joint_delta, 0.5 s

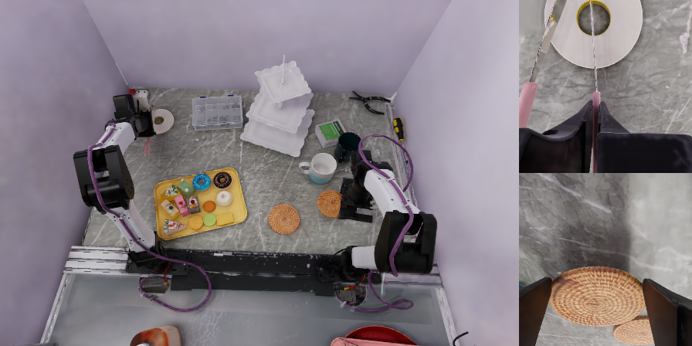R joints -1 79 47 -59 8 100, 210 -297 47, -2 -13 -99, -98 18 0, 90. L joints 15 108 74 -14 8 7, 466 405 80, 69 3 -72, 6 -100 2, 5. Camera -161 -13 972, 46 1 -89, 4 -100 1

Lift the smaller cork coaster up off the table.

R500501500500500499493 L560554524545497504495
